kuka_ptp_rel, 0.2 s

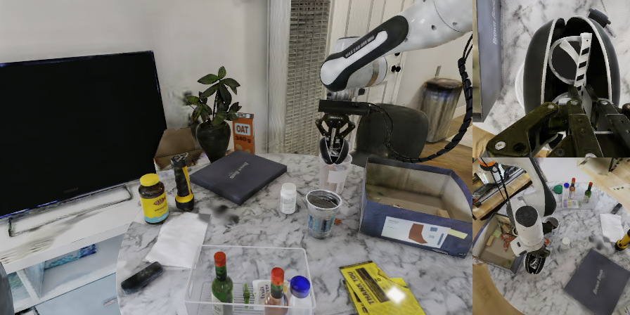R joints -11 43 -13 -82 12 127 37, 685 -259 193, 2 0 -100, 90 44 2, 11. Camera 280 603 606, 64 -62 -45, -71 -71 -3

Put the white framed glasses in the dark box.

PTP_REL {A1 0.17, A2 -0.47, A3 -0.23, A4 1.85, A5 -0.27, A6 -2.60, A7 0.69}
GRIP(0.2)
